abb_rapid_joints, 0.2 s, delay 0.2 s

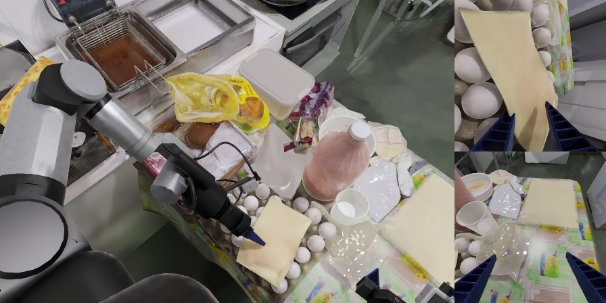R joints -11 -8 -8 -138 -15 88 -92, 438 -226 169, 80 12 -59, 13 -99 -1, 103. L joints 111 147 78 -117 80 -5 37, 319 54 73, 29 -76 -58, -14 -63 76, 42. Camera 153 -3 821, 33 35 -88, 73 -69 0
T_ROB_R: MoveAbsJ [-11.1,-8.2,-7.8,-138.2,-15.1,87.9,-91.7], vmax, fine, tool0;
T_ROB_R: g_MoveTo 103.4;
T_ROB_L: MoveAbsJ [111.1,146.8,77.6,-117.1,79.9,-5.3,37.1], vmax, fine, tool0;
T_ROB_L: g_MoveTo 42.4;

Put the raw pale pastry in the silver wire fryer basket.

T_ROB_L: MoveAbsJ [104.6,148.6,67.5,-114.0,70.6,-17.7,21.1], vmax, fine, tool0;
T_ROB_L: g_MoveTo 23.6;
